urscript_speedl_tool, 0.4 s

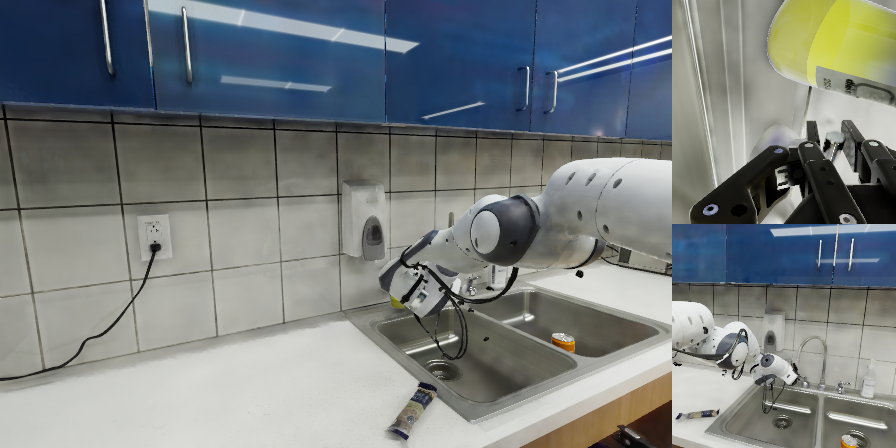R 273 393 1114, -3 50 86, -32 -82 47, 21. Camera 450, 0 13 99, 100 3 0

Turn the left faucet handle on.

speedl(in_tool([-0.004, -0.018, -0.003, 0.00, -0.01, -0.05]), a=5)
rq_move(193)
